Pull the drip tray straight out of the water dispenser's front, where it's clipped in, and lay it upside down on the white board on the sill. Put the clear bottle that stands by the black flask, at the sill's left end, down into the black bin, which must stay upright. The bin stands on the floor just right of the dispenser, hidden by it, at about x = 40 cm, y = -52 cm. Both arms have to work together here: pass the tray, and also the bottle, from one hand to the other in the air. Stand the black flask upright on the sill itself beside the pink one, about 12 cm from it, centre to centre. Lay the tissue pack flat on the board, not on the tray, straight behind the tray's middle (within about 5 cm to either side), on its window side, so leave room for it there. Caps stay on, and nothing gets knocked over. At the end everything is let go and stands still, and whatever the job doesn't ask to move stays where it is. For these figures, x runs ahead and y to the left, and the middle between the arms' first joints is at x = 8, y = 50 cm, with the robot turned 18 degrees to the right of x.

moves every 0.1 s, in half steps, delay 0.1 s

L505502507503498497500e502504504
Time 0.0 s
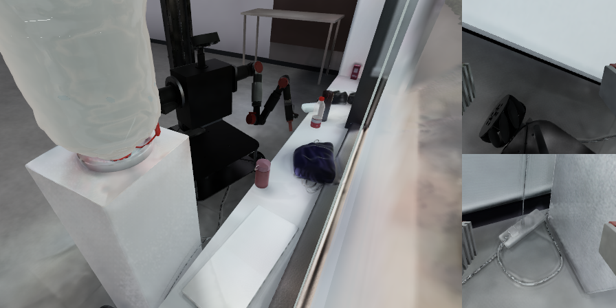C537 R437715453550562440424499435070e348695538 L595703582520596479484482403070e546692590

L520502523511496491500e506514518
L538504545521494481500e514524536
L551502567530492471500e517536554
L557494578537492466500e518542568
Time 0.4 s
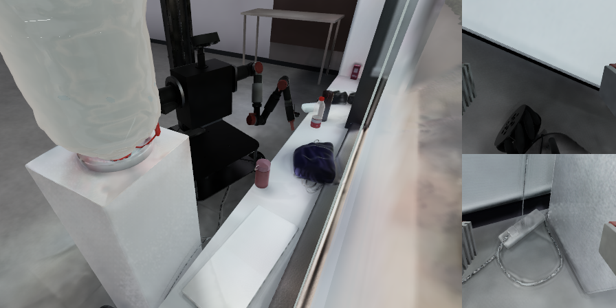C537 R437715453550562440424499435070e348695538 L600704589530595490486494401070e548696595

L559484582542494460500e521542581
L559472582545500454500e517542594
L550462571546504452500e515538597
L539452559546508450500e514532604
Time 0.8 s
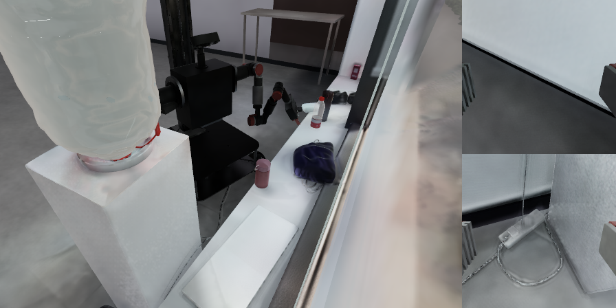C537 R437715453550562440424499435070e348695538 L613699606558579519493528404070e552704612

L526448541543514453500e511524601
L512450526538518459500e509516592
L502456510530520465500e506510582
L496464502525520471500e506504570
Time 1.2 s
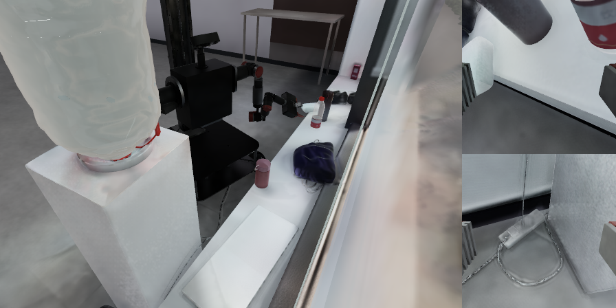C537 R437715453550562440424499435070e348695538 L618689614583547530498556418070e554709632

L493474496518516479500e503502552
L495486496510510488500e501500530
L497496497504504495500e501500511
hold
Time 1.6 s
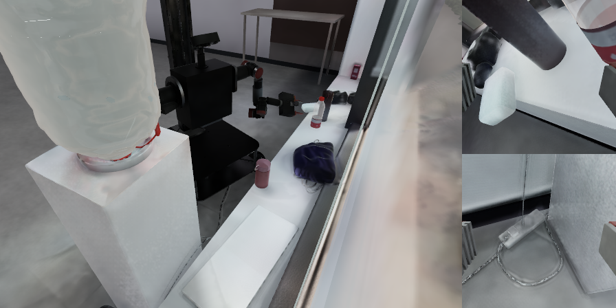C537 R437715453550562440424499435070e348695538 L617684614591532527499565424070e555709642

hold
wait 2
L502502504503500500500e498500506
L507508516510500498500e487502528
L511518533517498496500e472502555
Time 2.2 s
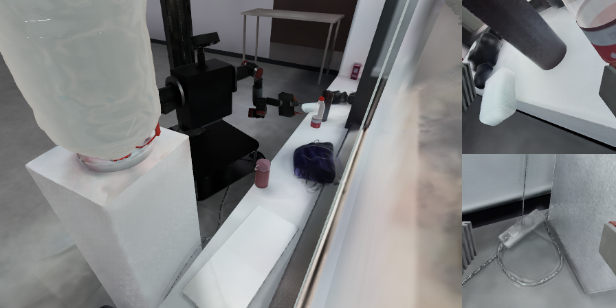C537 R437715453550562440424499435070e348695538 L617684615591531527499567426070e553709645

L512526550525498495500e458500580
L515532563532502493500e447492602
L516534571538504493500e440480617
L514536575544508495500e437466620
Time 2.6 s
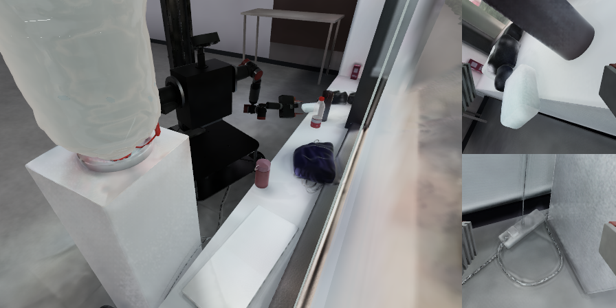C537 R437715453550562440424499435070e348695538 L620689626592521532503580440070e545708662

L511534573544512498500e438452618
L510536572545516499500e440438617
L507534566546518502500e446428609
L503532561543520505500e454422594
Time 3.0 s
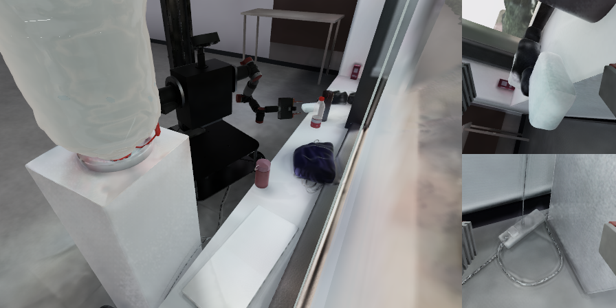C537 R437715453550562440424499435070e348695538 L623696641596508528501595469070e532697686

L501530551537520506500e464424579
L498526543532516506500e472432560
L497520531523512507500e482448543
L499512517512508505500e490468523
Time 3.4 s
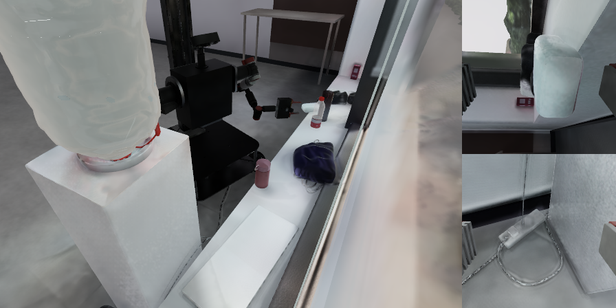C537 R437715453550562440424499435070e348695538 L624702651598506517495600494070e525683702

L499506507506504502500e495488509
hold
hold
hold
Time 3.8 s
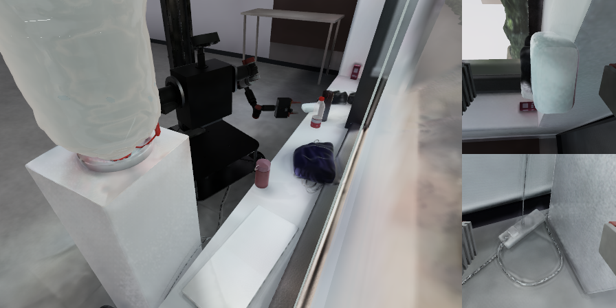C537 R437715453550562440424499435070e348695538 L623703653599507514493600499070e523680704

hold
L503502503500496500500
L509504505500492497500
L516508509500486497500
L519510511501482496500
L512506508500488497500
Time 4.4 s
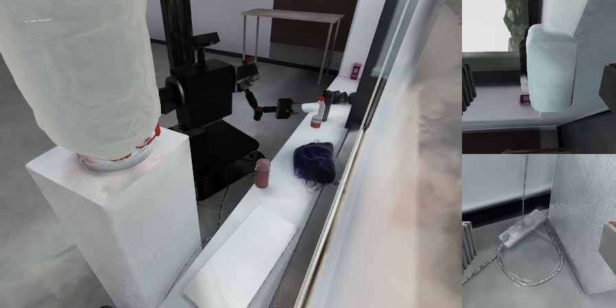C537 R437715453550562440424499435070e348695538 L626704654597505522495600499070e524684700

L512508508500488497500
L518510513501482496500
L521510513501480496500
L521510513501480496500
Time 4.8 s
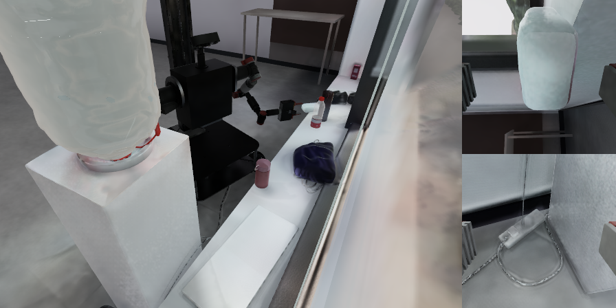C537 R437715453550562440424499435070e348695538 L629706657594503533497600500070e526692693

L512506508500488497500
L513506506498492499500
L521508513500488497500
L515504507500492497500
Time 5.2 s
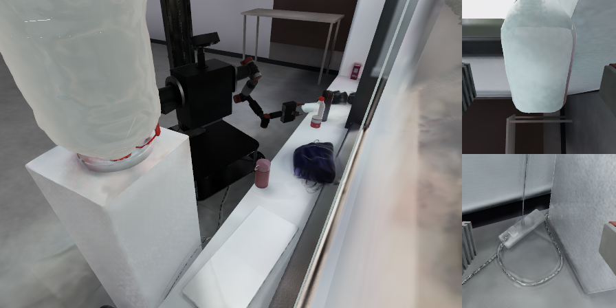C537 R437715453550562440424499435070e348695538 L633708659591501542500600500070e528697687

L513500506
L522500511
L515500507
L515500507
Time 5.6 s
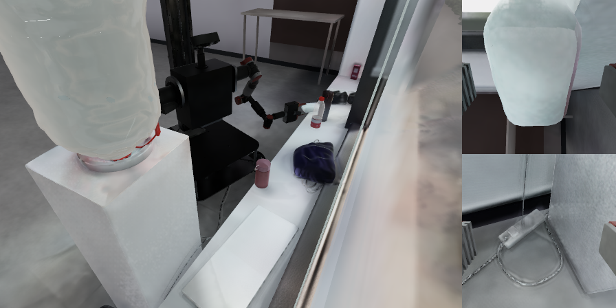C537 R437715453550562440424499435070e348695538 L636708661590500544500600500070e531698685

L522500511
L524500512
L522500511
L515500507
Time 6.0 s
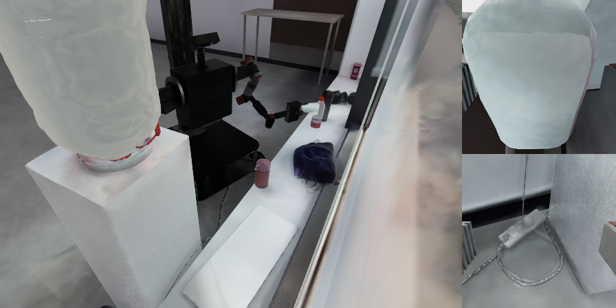C537 R437715453550562440424499435070e348695538 L640709663590500544500600500070e533697686

L510500503
L510500503
L507500504500500500463
L502500501500500500463
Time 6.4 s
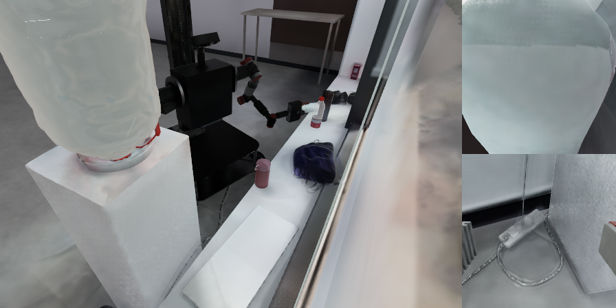C537 R437715453550562440424499435070e348695538 L643709664590500544500600500065e535697687

L500500500500500500473
L500500500500500500485
L500500500500500500494
L500500500500500500495
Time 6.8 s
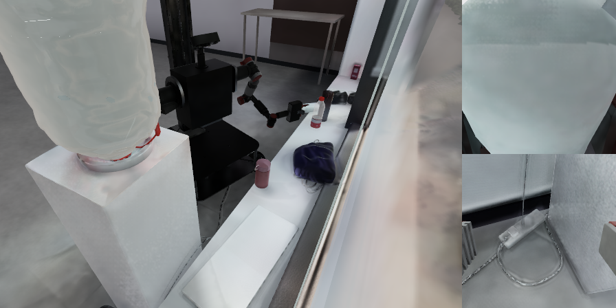C537 R437715453550562440424499435070e348695538 L643708664590500544500600500039e535697687

hold
hold
L500496500500500500506
L497492500
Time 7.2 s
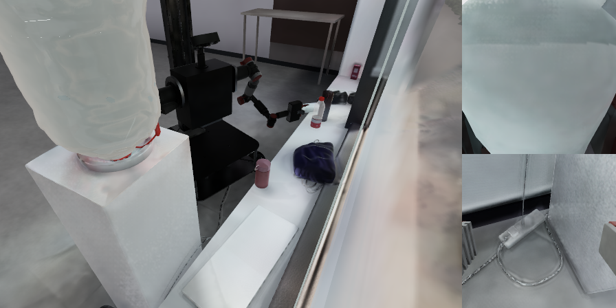C537 R437715453550562440424499435070e348695538 L643708664590500544500600500038e535697687

L496484499
L496478499
L493474499
L493472499
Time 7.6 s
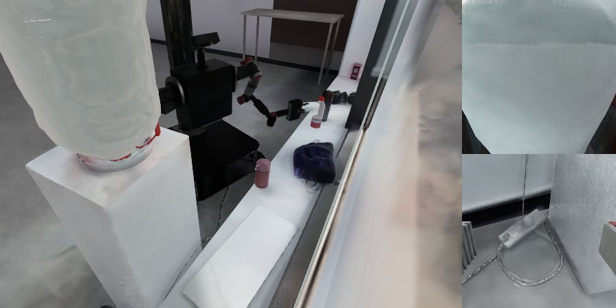C537 R437715453550562440424499435070e348695538 L642705664590501544500600499038e534696687

L494474500
L494476500
L496484499
L497488500
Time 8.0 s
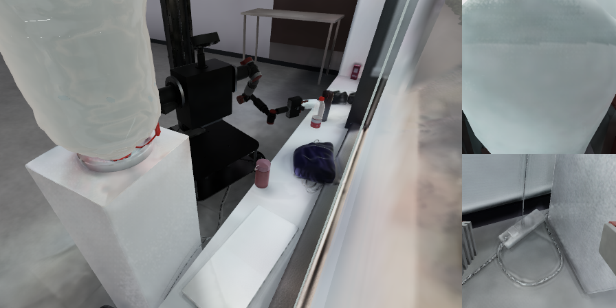C537 R437715453550562440424499435070e348695538 L641700664590501544500600499038e534696688

L498494499
hold
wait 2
L495494496495500496500e495504493
L482484482482498487500e484516479
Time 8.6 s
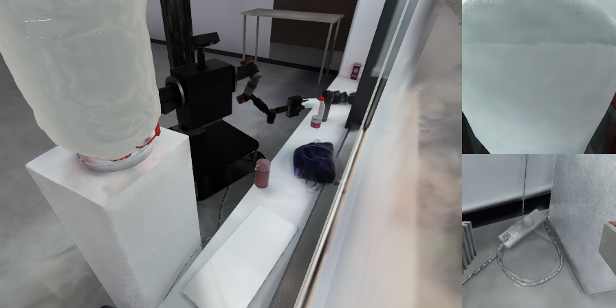C537 R437715453550562440424499435070e348695538 L640699664590500544500600499038e533696687

L464468462464498477500e470528458
L449448451449498467500e455536438
L440434454439496458500e446538422
L429422460429492450500e443538404
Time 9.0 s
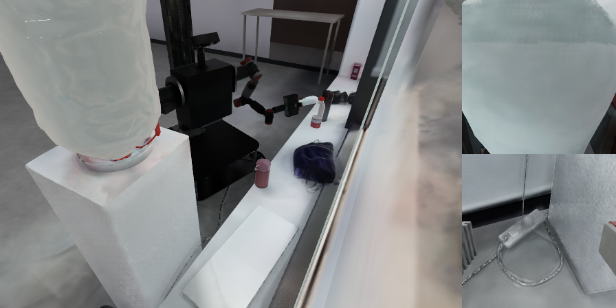C537 R437715453550562440424499435070e348695538 L632690655589496546521593469038e526701678

L423416473428488449500e445532395
L423416489429484450500e449524391
L425424502434482454500e455516393
L433442511444484460500e463506408
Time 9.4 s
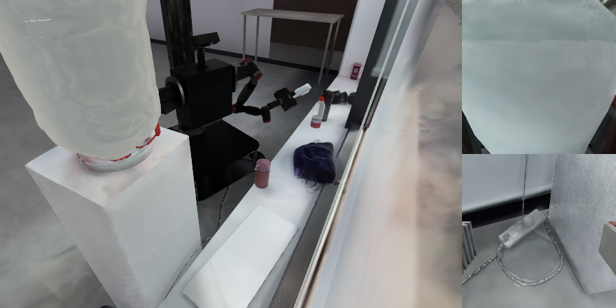C537 R437715453550562440424499435070e348695538 L616672651581491558554551433038e515707657

L449458514458486469500e473500433
L469478508477490483500e485500459
L489492504492496494500e494500482
hold
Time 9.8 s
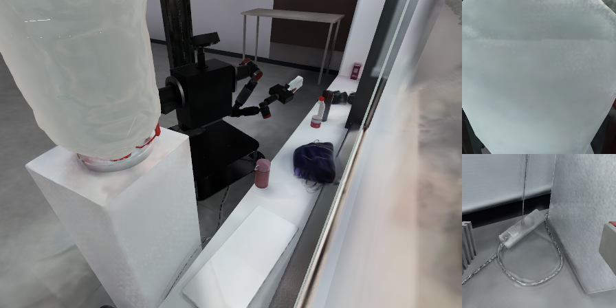C537 R437715453550562440424499435070e348695538 L607664653574492567567521429038e510708644

hold
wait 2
L509492484503506497500e503502503
L526470436512522486500e518504513
L542444370524542475500e536508528
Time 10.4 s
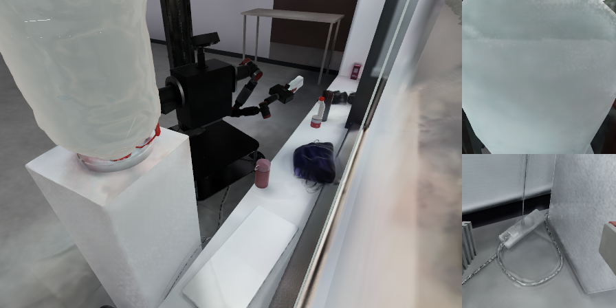C537 R437715453550562440424499435070e348695538 L608663649576489564565520426038e511708645

L540432305536562467500e556510540
L513438251544576464500e568508547
L468462215551586462500e576506549
L416500204554592462500e581500550
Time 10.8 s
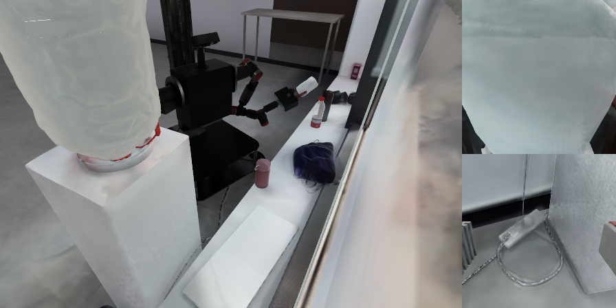C537 R437715453550562440424499435070e348695538 L613651604589457514529532410038e522710653

L372550231554588467500e577494545
L346590271555582473500e574490540
L351608336549568479500e561488534
L375604391540552484500e547490525
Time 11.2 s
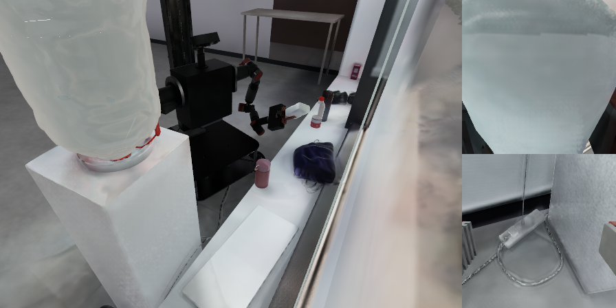C537 R437715453550562440424499435070e348695538 L585663550563449442484565425038e538709662

L423570445523530491500e528494513
L470526482508510497500e512498505
L496504499
hold
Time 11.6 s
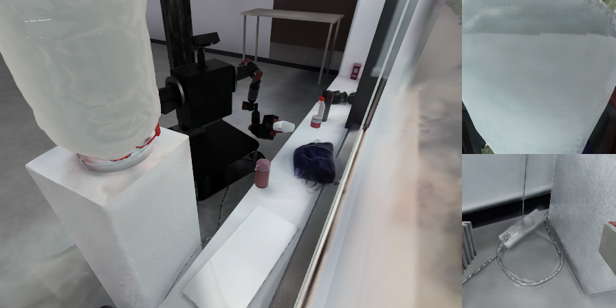C537 R437715453550562440424499435070e348696538 L572675539547455424476576440038e543707665

hold
hold
R507500501501500498500e504504498
R527500505505502491500e516512493
R558498510511504481500e534524487
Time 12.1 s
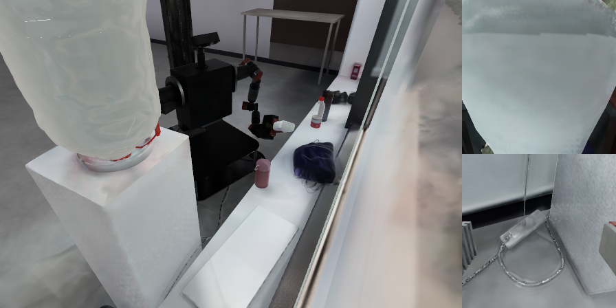C537 R439715454551562441424501435070e350697537 L572675539548455424476576440038e544707665

R588494514518502473500e552536479
R614486521521502466500e570542470
R639474532525500461500e584544464
R661458543528496458500e600542454
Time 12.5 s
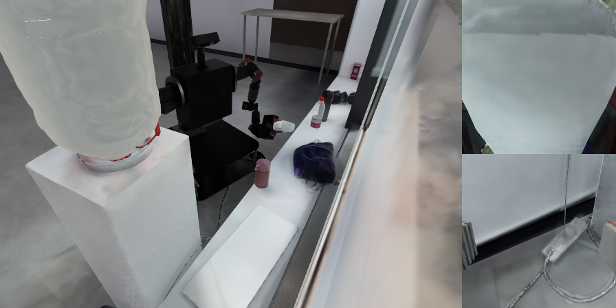C537 R459713458563558448425527439070e362704532 L572675539548455424476576440038e544707665

R676440556528492458500e612536446
R681424571528486461500e621528438
R683410588528482464500e629516432
R674402601524478468500e631500430
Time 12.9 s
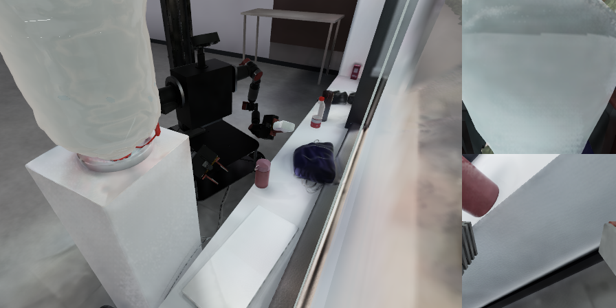C537 R496700471582546465443561445070e386710520 L572675539548455424476576440038e544707665

R658398614521476476500e631486430
R640396622517476480500e632470429
R624402629510474485500e624458435
R602418627505476491500e614448440
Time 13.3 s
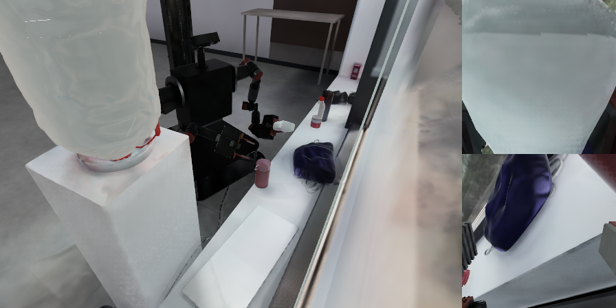C537 R529679497593534488465578448070e413707505 L572675539548455424476576440038e544707665

R580432619501480496500e604440446
R562446606496484499500e592438457
R551460588493488499500e579436463
R538474572493492499500e562444471
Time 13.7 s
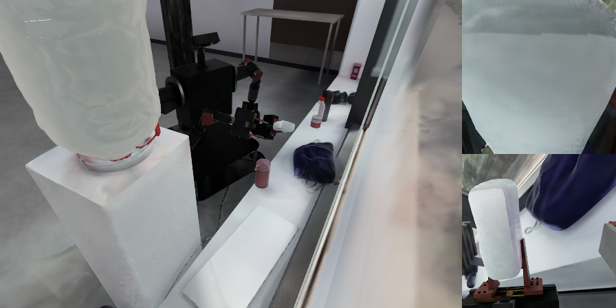C537 R546666521595532501474579445070e435695495 L572675539548455424476576440038e544707665

R527484555492494501500e548452481
R519490537493496502500e536462486
R510494519e521478491
R503498508e505492497
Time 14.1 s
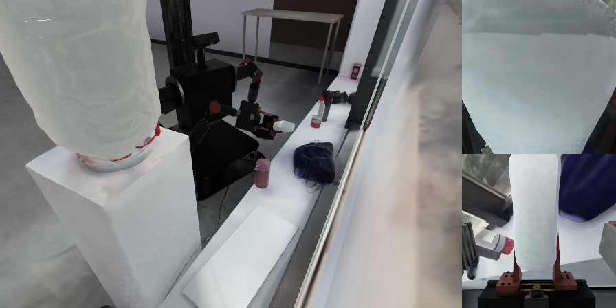C537 R551663532595532503476576440070e444686490 L572675539548455424476576440038e544707665

hold
hold
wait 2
R520506501e505498504
R563524506e515492516
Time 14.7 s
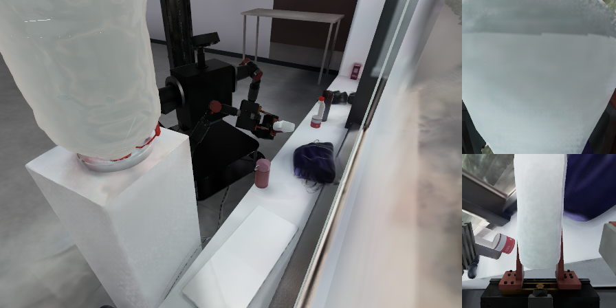C537 R552663533594533504476576440070e446684490 L572675539548455424476576440038e544707665

R592540510e523488525
R572534509e519490521
R530516505e508496509
R504502501
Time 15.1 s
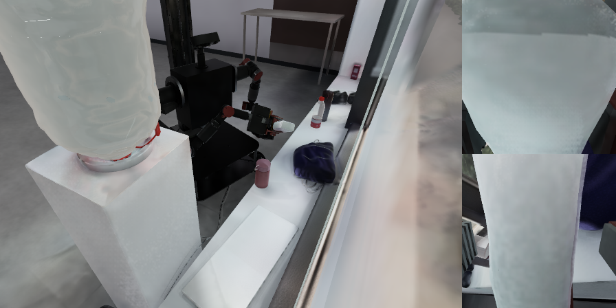C537 R567670534594533503475576440070e449683494 L572675539548455424476576440038e544707665

hold
hold
hold
R500500500498500499464
R500500500498500499464
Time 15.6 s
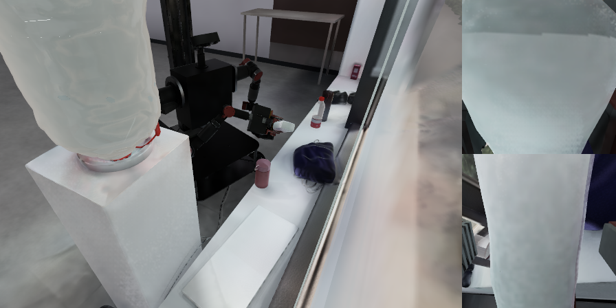C537 R567670534594533504476576440066e449683494 L572675539548455424476576440038e544707665

R500500500500500500474
R500500500500500500486
R500500500500500500494
hold
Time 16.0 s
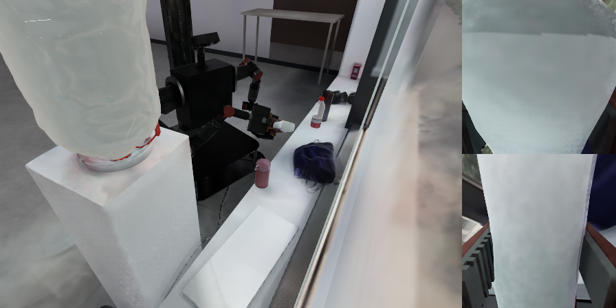C537 R567670534595532503476576440039e449683494 L572675539548455424476576440038e544707665

hold
hold
R500500500500500500507
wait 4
L500500500500500500532
L500500500500500500532
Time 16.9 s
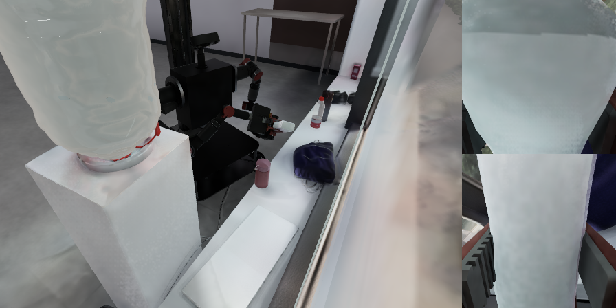C537 R567670534595533503476576440038e449683494 L572675539548455424476576440042e544707665

L500500500500500500523
L500500500500500500511
hold
hold
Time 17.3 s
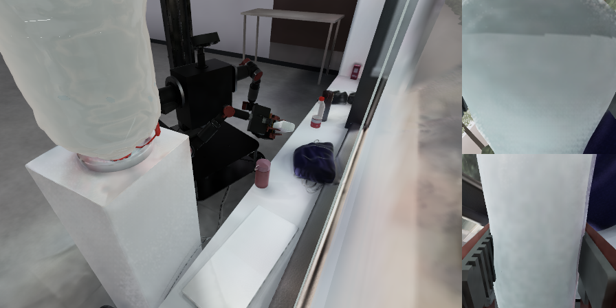C537 R567670534594533503476576440038e449683494 L572675539548455424476576440069e543707666

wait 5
L490512518e486496517
L470530551e460486547
L463534555e453484552
L481518528e475490526
L496504507
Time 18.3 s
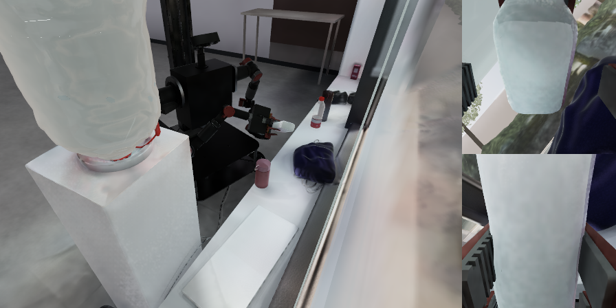C537 R567670534594533503476576440038e449683494 L566680547547455424475576440069e537705673

hold
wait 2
R505498488500502500500e500500500
R516490451503510500500e500498494
R526478401507518498500e499496489
